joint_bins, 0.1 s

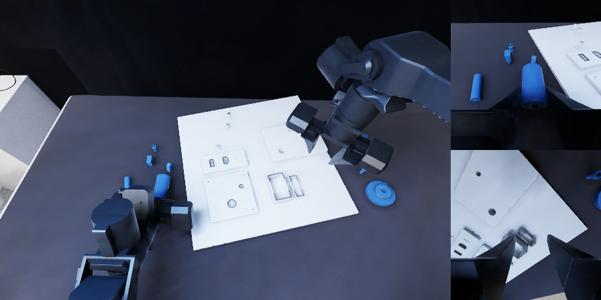R joints 18 119 106 -76 -4 52, 378 -108 105, 0 7 -100, -54 -84 -6, 43. L joints 1 71 8 31 0 0, 302 256 35, 85 2 -53, 2 -100 -1, 29. Camera 118 70 538, 52 6 -85, 5 -100 -4

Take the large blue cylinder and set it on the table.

121 123 116 139 129 108 129 128 128 128 128 128 128 54
